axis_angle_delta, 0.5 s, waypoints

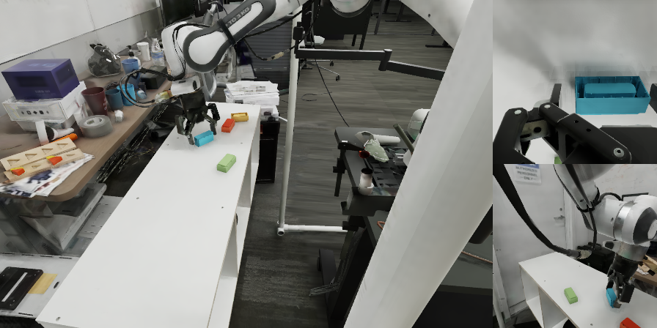R 664 -97 13, -19 15 -97, -63 -77 0, 88. Camera 417 652 497, 11 -79 -60, -99 -14 0

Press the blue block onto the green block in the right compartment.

position: -0.3 -0.1 0.1; rotation: 0.30 0.73 0.62 0.4; gripper: 8.8
